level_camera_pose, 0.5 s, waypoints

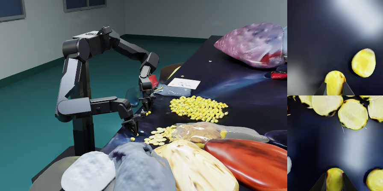R -42 770 1502, 40 91 -15, -34 -1 -94, 16. L 34 776 1825, 12 94 -32, -94 0 -34, 15. Camera 790, 0 34 94, 100 0 0
R489692626540591485466499406016 L508694706512594468406500466015

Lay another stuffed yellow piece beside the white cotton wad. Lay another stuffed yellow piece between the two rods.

R489693626540591486466500406034 L509694706512594468406501466034
